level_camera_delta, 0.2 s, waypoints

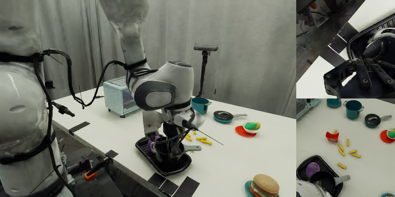R 83 419 474, -2 100 6, -7 -6 100, 4. Camera 496, 0 37 93, 100 0 0

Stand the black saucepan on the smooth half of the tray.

R498498498500499498496
